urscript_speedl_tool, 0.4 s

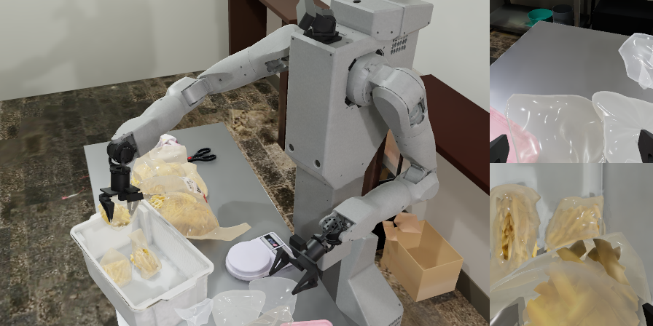R -385 1095 1306, -5 94 -34, -76 -25 -59, 67. L 107 1132 1071, -71 37 -60, -64 1 77, 89. Base. Head -42 63. Camera 1315, 0 56 83, 100 0 0

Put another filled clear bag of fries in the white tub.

speedl(in_tool([0.032, 0.030, 0.125, -0.01, 0.00, 0.01]), a=5) # right
rq_move(72) # right
speedl(in_tool([0.000, 0.000, 0.000, 0.00, 0.00, 0.00]), a=5) # left
rq_move(3) # left
set_base([0.000, 0.000, 0.000])
set_head([0.00, 0.00])
